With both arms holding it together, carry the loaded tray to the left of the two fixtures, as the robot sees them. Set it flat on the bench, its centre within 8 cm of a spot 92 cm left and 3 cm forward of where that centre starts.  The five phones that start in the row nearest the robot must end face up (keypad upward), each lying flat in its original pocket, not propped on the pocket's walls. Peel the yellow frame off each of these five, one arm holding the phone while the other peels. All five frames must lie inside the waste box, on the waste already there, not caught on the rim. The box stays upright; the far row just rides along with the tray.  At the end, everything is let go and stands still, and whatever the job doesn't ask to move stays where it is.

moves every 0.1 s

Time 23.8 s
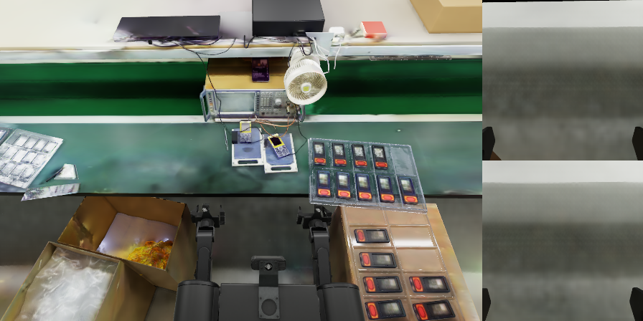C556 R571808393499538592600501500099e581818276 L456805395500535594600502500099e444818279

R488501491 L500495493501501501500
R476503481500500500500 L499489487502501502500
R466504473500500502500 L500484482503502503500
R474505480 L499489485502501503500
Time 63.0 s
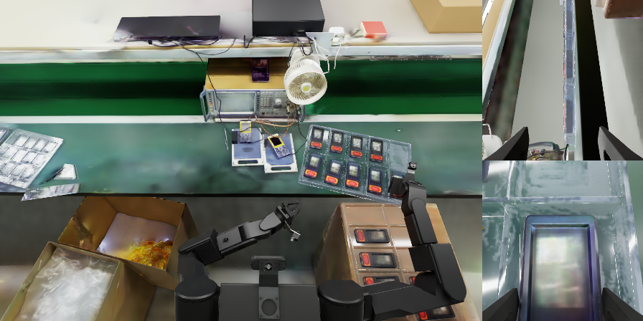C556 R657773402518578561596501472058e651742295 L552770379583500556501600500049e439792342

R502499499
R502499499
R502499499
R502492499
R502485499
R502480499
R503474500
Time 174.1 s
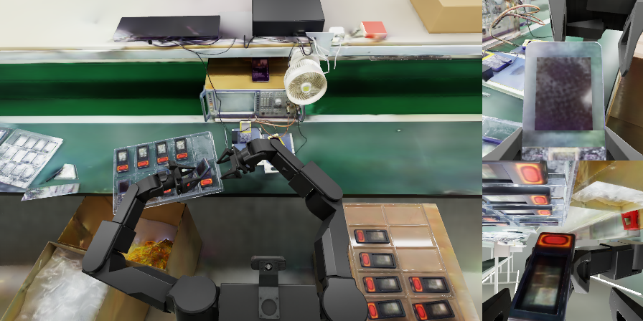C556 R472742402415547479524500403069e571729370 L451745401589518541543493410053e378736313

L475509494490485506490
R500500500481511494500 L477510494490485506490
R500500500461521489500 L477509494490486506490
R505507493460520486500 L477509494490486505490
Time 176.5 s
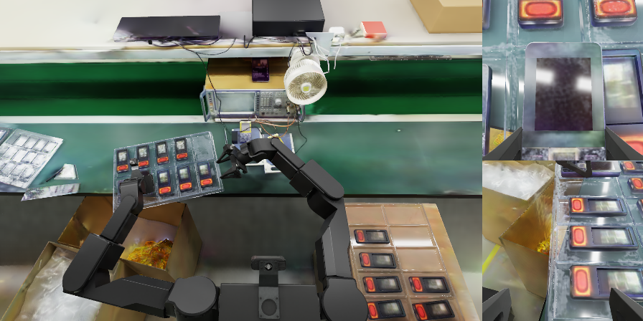C556 R472741403414548479476500597069e571726370 L395760400491580559598497518054e373727300

R500501498 L495518501497498501490
L495517500496498501490
L494516500497497501490
L494516501497497500490
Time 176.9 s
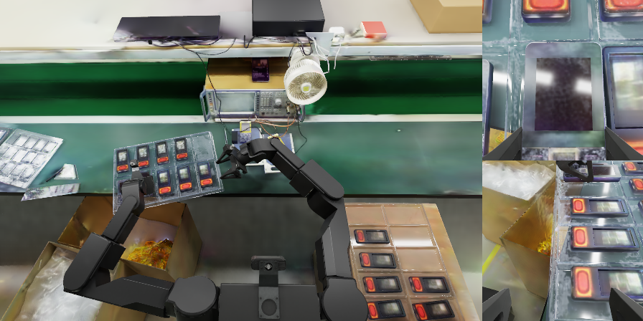C556 R471741402415548479476500597069e571726370 L394763400489581558598499520054e374727300

L495517500497498501490
L496513501497498501490
L497511500
L498508501
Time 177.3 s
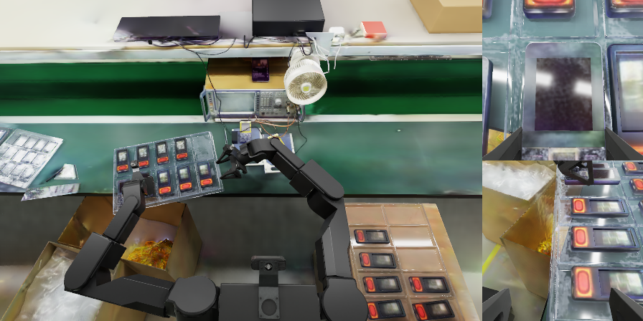C556 R471741402415548479476500597069e571726370 L393765400488581557598499521054e374728301

L497508500
L497508501
L497508500
L498506500
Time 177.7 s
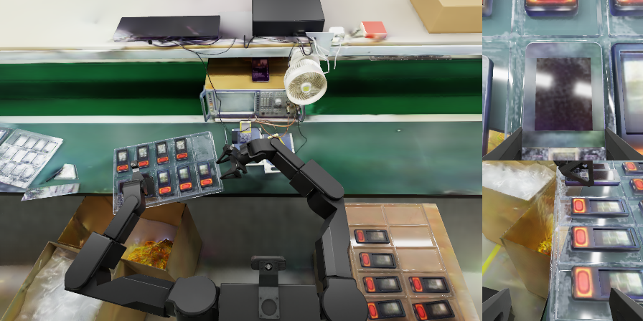C556 R471741402415548479476500597069e572726370 L393766400487582556598500522054e374728301

L499504500
L500503500
hold
hold
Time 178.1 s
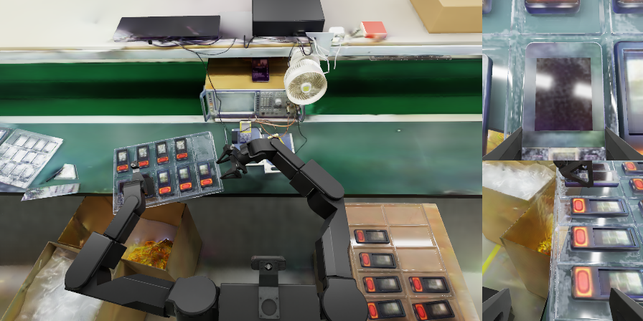C556 R472741402415548479476500597069e572726370 L393767400487582556598500522054e374728302

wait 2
L500505500
L500509501
L500510500
L501509500
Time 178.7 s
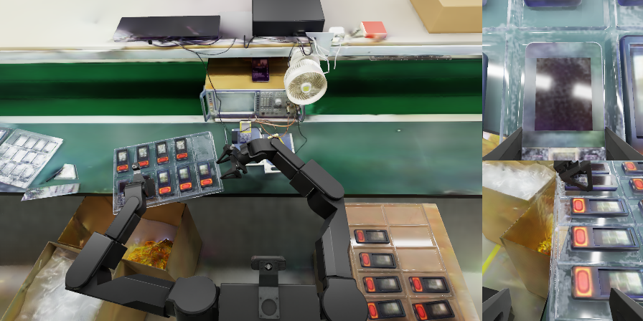C556 R472741402415548479476500597069e572726370 L393770400487582556598501522054e374729302

L500507500
L500508500
L500508500500500499490
L501506499
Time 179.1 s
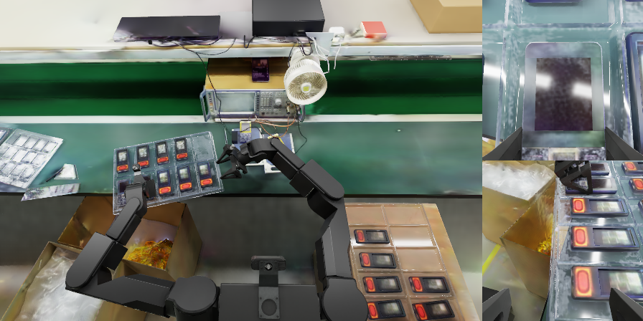C556 R472741402415548479476500597069e572726370 L392772401486582556597501522054e374729302

L501504499
hold
hold
hold
L501500499500500498514
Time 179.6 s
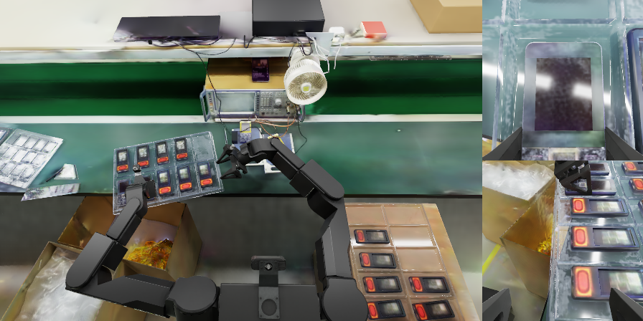C556 R472741402415548479476500597069e572726370 L393773400487582556597500522055e374729302

L501500500500500499506
hold
hold
hold
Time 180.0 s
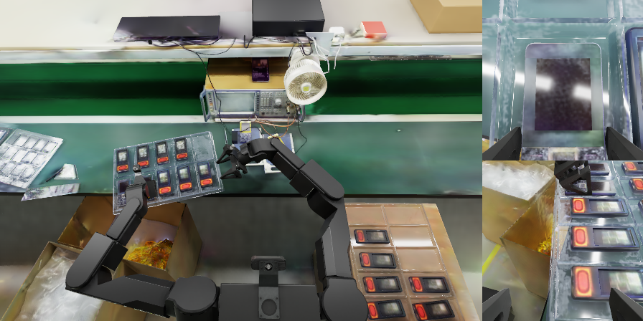C556 R472741402415548479476500597069e572726370 L393773400487582556597500522059e374729302

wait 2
L504481502501500500505
L509463504502500500505
L522464514506502501500
L533477519508503501500
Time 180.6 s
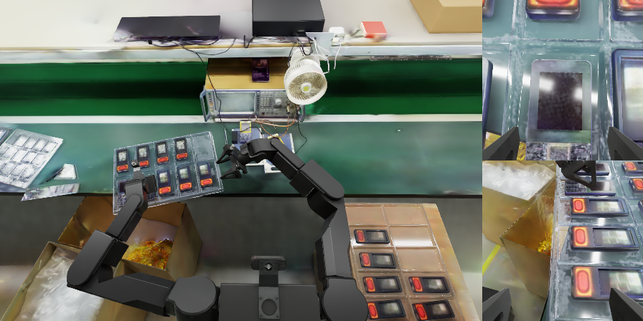C556 R472741402415548479476500597069e572726370 L395766402485581557597500525063e375729304

L538493515505504500500
L530493511504504501500
L520496507504503501500
L517501505503502501500
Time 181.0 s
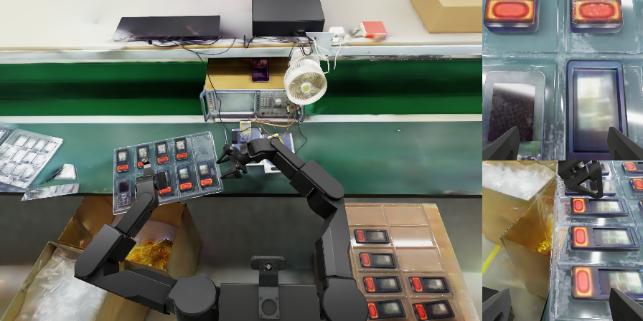C556 R472741402415548479476500597069e572726370 L403765406486579560597499523063e376732310

L516505504
L516505504501503501500
L513504502
L512505501
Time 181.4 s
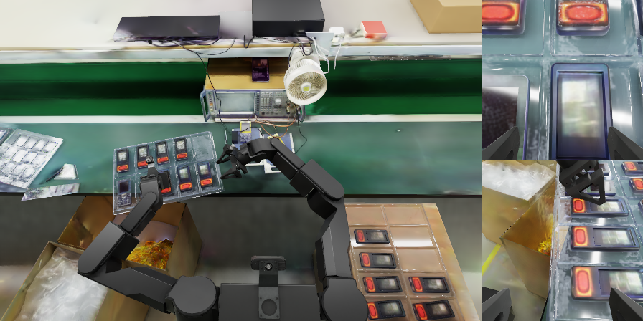C556 R472741402415548479476500597069e572726370 L406766408486578561597499523063e377733313

L512507501501502501500
L513507501
L511506500
L509503500
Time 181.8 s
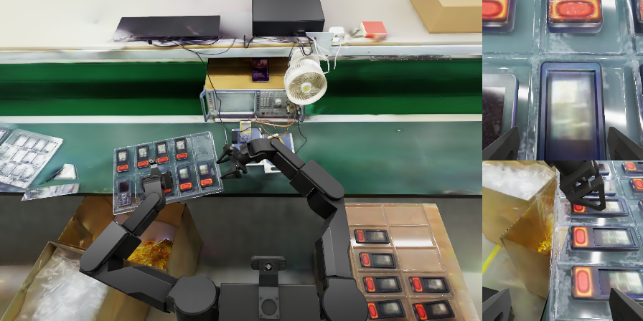C556 R472741402415548479476500597069e572726370 L408768409486577562597499523063e378734314

L507501499
L506501499
L506501499
L505501499
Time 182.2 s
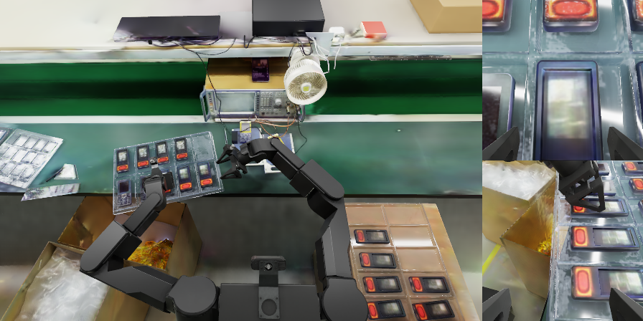C556 R472741402415548479476500597070e572726370 L409768408486577562597500522063e378734315

L503501500
L502501500
hold
hold
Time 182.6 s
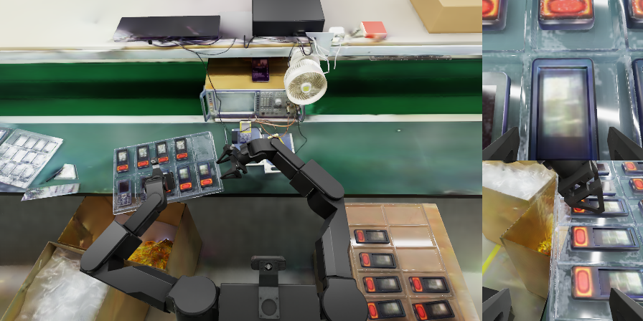C556 R472741402415548479476500597070e572726370 L410769408486577562598500522063e378734315

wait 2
L501502501
L501505501501499500500
L502508501
L503509500
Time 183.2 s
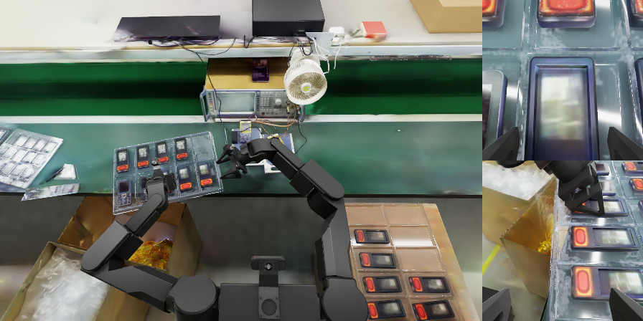C556 R472741402415548479476500597070e572726370 L410770409486576563597500523063e379735315

L504505501
L506504501
L509504502
L510504502
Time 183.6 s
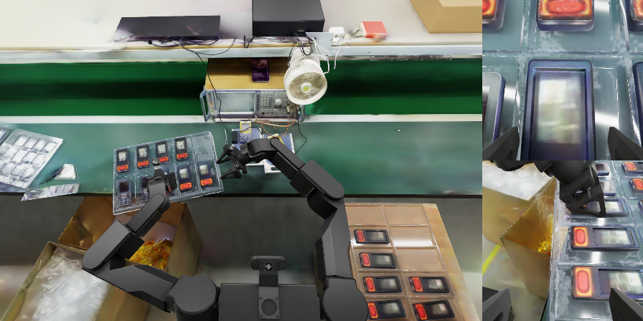C556 R472741402415548479476500597070e572726370 L411770409484575564597500524064e379736316

L511504501
L512504501
L512499501498503499500
L511493501498503499500
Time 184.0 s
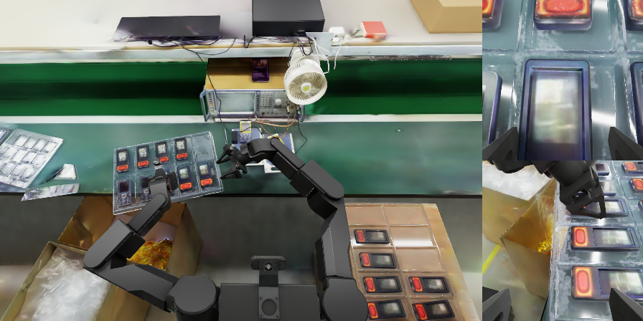C556 R472741402415548479476500597070e572726370 L411771410484576563597500525064e379736317

L505494500
L500494500
L495494499
L493494498
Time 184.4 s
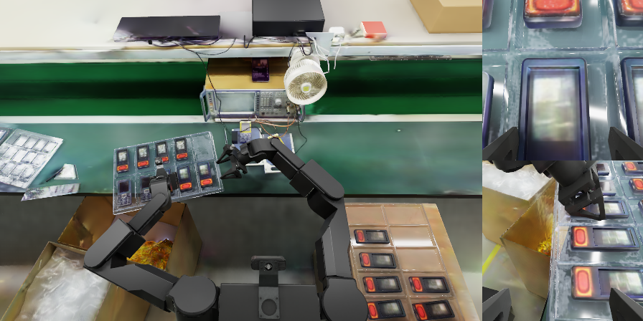C556 R472741402415548479476500597070e572726370 L413770409486577563598501521064e380736318

L494495499
L494494499
L494494499
L494495499
L494495499
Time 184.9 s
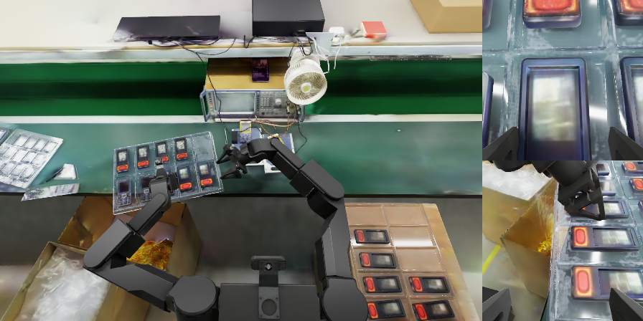C556 R472741402415548479476500597070e572726370 L413770409486577563598501521064e379736317

L494495499
L495495500
L496495500
L497495501
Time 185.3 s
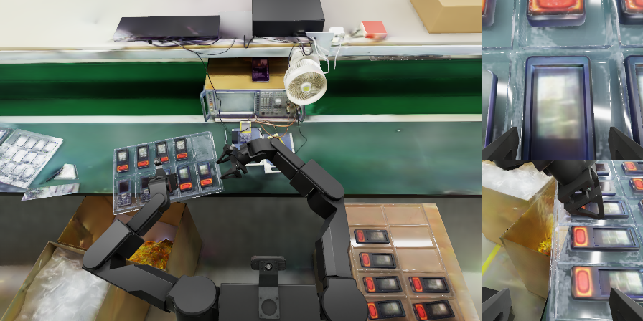C556 R472741402415548479476500597070e572726370 L412770409486577562598500521064e379735317

L498496501
L499497501
hold
hold
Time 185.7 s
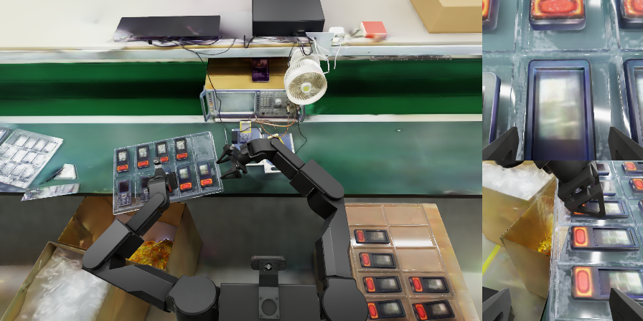C556 R472741402415548479476500597070e572726370 L412769409486577563598500522064e379735317

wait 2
L500502500
L500504500500499500500
L500507499
L501511499
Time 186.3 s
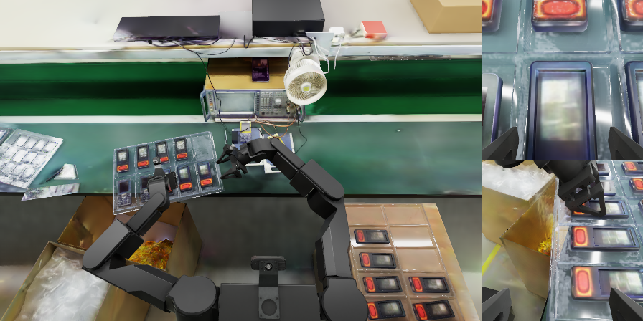C556 R472741402415548479476500597070e572726370 L412769409486576563597500522064e379735317

L502509499
L502512498
L502514498
L503514498
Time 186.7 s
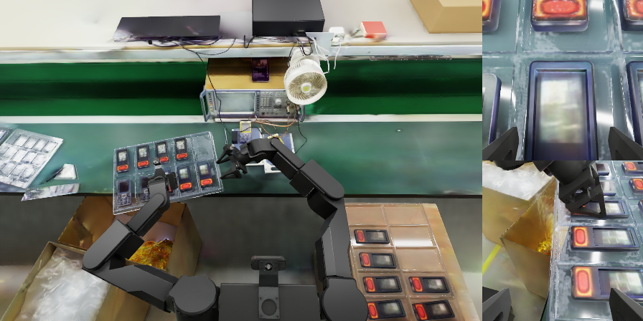C556 R472741402415548479476500597070e572726370 L411770409485576564597500523064e379735316

L505512499
L505510499
L503509499
L503509499
L503509499
L503509499
L503509499
L503509499
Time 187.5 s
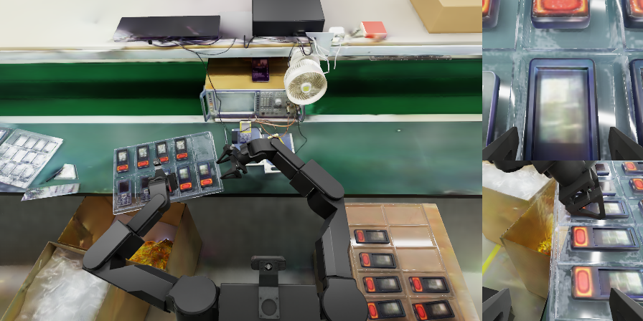C556 R472741402415548479476500597070e572726370 L412771409485576564597500523064e379736317

L502507499
L502504499
L501502499
L501502499
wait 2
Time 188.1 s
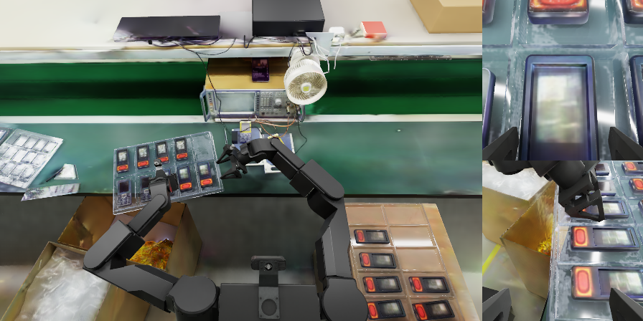C556 R472741402415548479476500597070e572726370 L412772409485576563597500523064e379736317

L500501500500500500478
L500501500500500500478
L501499501500500500489
L501499501500500500490
L502499501500501500490
L504477500500504499490
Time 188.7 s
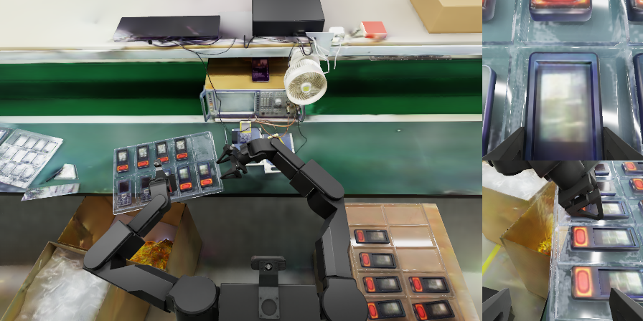C556 R472741402415548479476500597070e572726370 L412773409486577562597500523053e379736316

L506455499501506499490
L510455499504512500490
L513465499506518500490
L511478494505518499490
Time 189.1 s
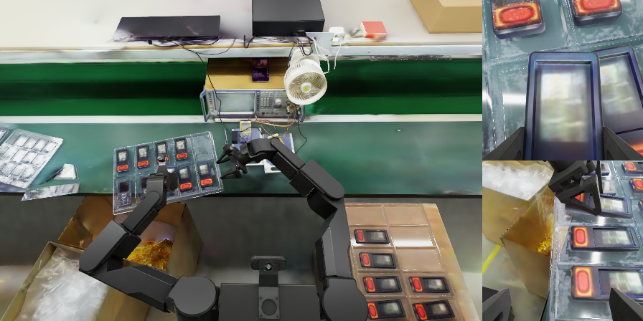C556 R472741402415548479476500597070e572726370 L419763408501578563600498501053e378732314

L510479495505517499490
L510481494504518500490
L511483495504518499490
L507483496504516499490
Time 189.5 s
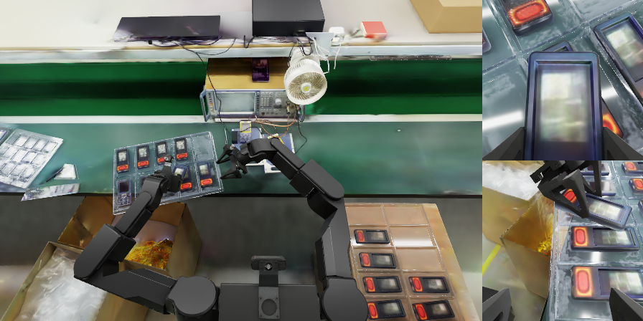C556 R472741402415548479476500597070e572726370 L427759405521576562595498470053e376731309

L504483497503515499490
L505483497503516498490e498502494
L505481498504516498490e499503497
L507483499503516498490
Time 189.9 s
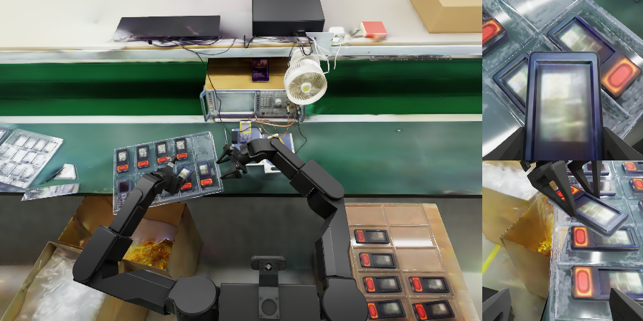C556 R472741402415548479476500597070e572726370 L432755402537574556585497448053e376731308

L508484499503516499490
L511481501504517498490
L514479501504517497490
L513476503505517497490
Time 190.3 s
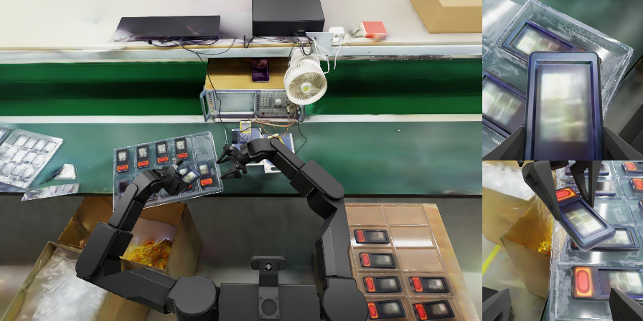C556 R472741402415548479476500597070e572726370 L438754399553574542565497424053e377732311

L512476502505517497490
L512476502505517497490
L513477502505517497490
L514477502504517497490
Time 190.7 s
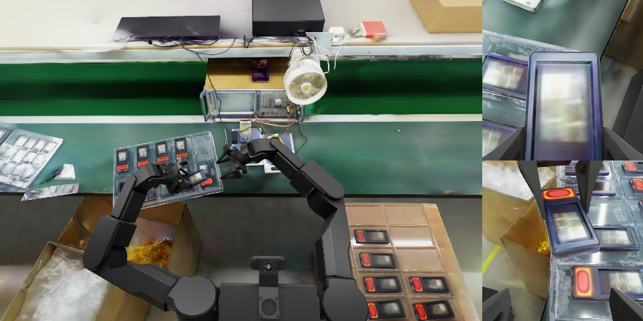C556 R472741402415548479476500597070e572726370 L444750396565571526540497409053e380734318

L515479501504518498490
L520481506504512498490
L524486510502505498490
L524488506502505499490e508486516
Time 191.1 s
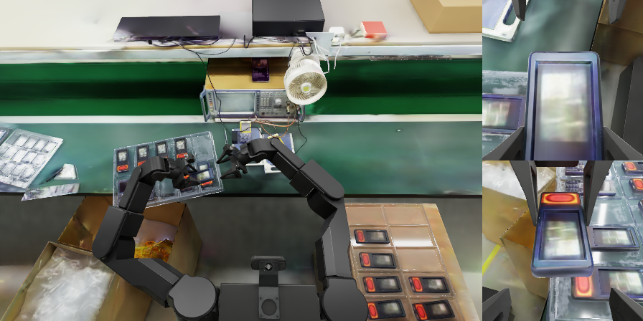C556 R472741402415548479476500597070e572726370 L453746397570570517525498403053e384734326

L515488504503503500490e504483508
L508488504
L511489504
L514492504
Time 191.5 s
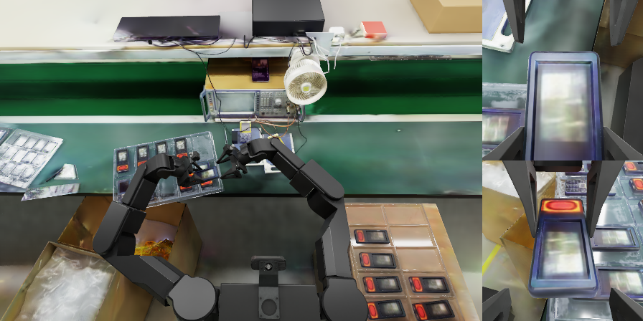C556 R472741402415548479476500597070e572726370 L456746399570570517526498403053e385731329

L514490502502502500490
L511489501503502500490e502487504
L510489501503501500490e502485503
L508490501503501501490
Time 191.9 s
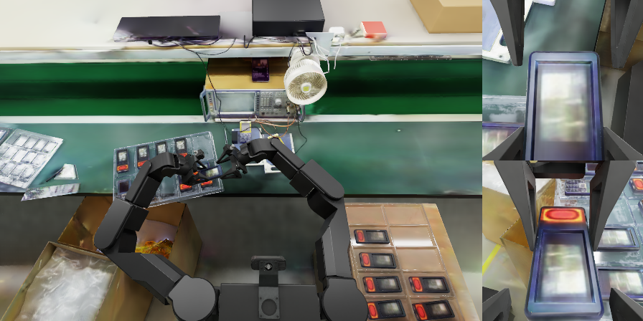C556 R472741402415548479476500597070e572726370 L460745400570569516525497403053e387729331

L508491500503501501490
L509492500
L507491499503502500490
L505490499503502500490
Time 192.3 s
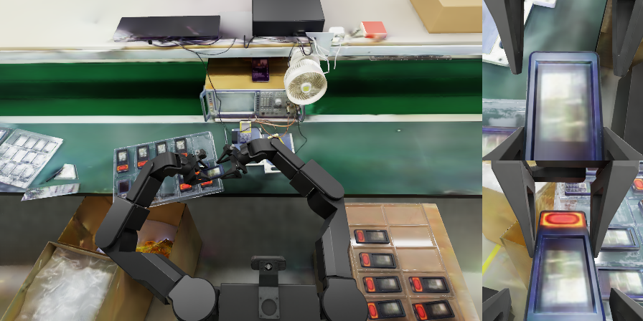C556 R472741402415548479476500597070e572726370 L462745400570569516525497403053e387729332

L503491499
L503491499
L503491499
L503491499
L503493499
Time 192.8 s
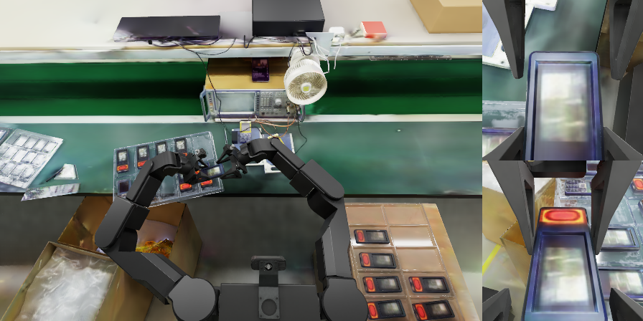C556 R472741402415548479476500597070e572726370 L462743400570569517525499403053e387728332

L502496499
hold
hold
hold
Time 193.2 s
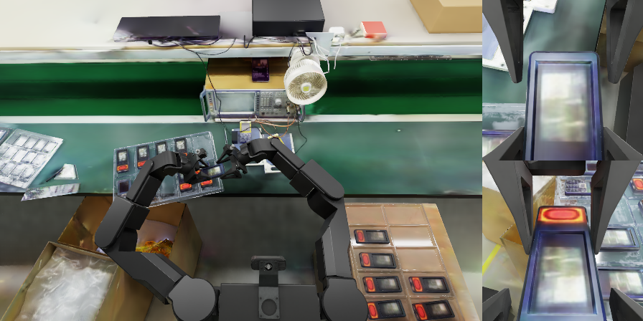C556 R472741402415548479476500597070e572726370 L463743400570569517524500403053e387728332

hold
hold
R500500500500500500473
R500500500500500500473
R500500500500500500486
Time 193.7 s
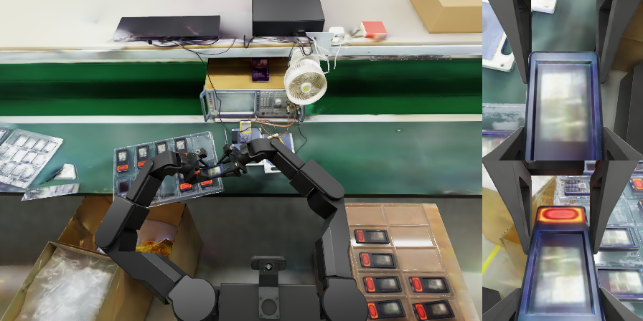C556 R472741402414548479476500597053e572726370 L463743400570569517524500403053e387728332

R500500500500500500490
R500500500500500500490
R500500500500500500490
L500500500500500500514
L500500500500500500512
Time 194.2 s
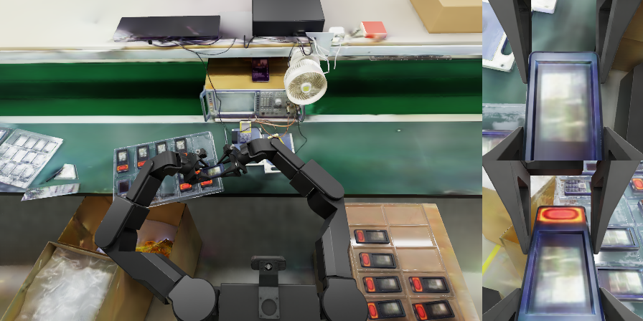C556 R472741402414548479476500597053e572726370 L463742400570569517524500403060e387728332

L500500500500500500509
hold
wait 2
L491491497
L481482495
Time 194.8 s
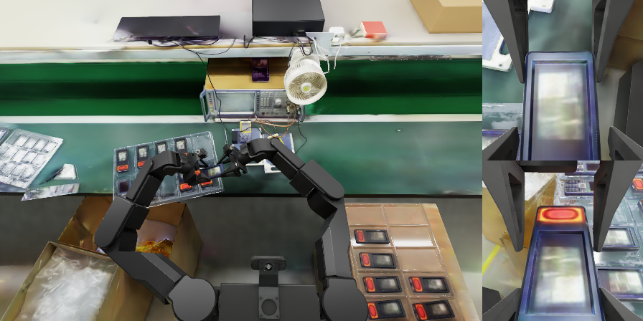C556 R472741402414547479476500597053e572726370 L462741399570570515521500402064e387727331

L474474496
L468475498500496499500
L474485502499495499500e493483486
R500500501519489505490 L485495503500497499500e496485491
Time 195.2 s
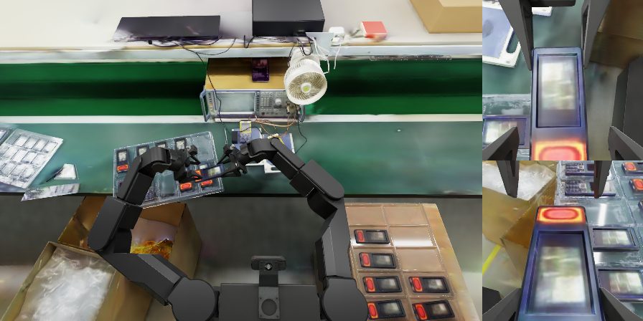C556 R473743402416550479471492595053e571727370 L456733397570570516521501402064e385722328

R500500501538479510490 L490501502
R493489504537478515490 L491502503498497500500
R488485493539473518490 L491500503499497499500
R490488490546468517490 L492499502499497499500
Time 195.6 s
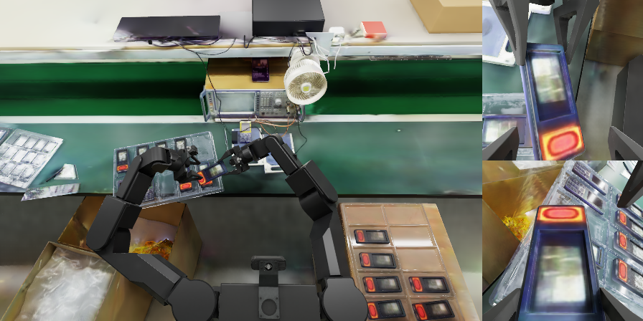C556 R471743406412545483456441568053e569731370 L456733397570570516521501402064e385720328

R497490486555464514490e522473498 L491499502499497499500e498491494
R507499484556467507490 L494498502e498489495
R505502489547473508490 L495499502
R500505491543475508490
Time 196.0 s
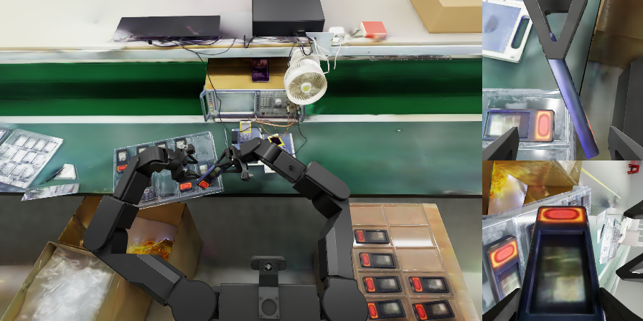C556 R471740403414547480456412483053e576725369 L454733398570570517524501403064e385718327

R500504494542476510490
R502505497541476510490 L505504501
R503509500540477510490 L508509501500500498500
R502507504540478511490 L511511501
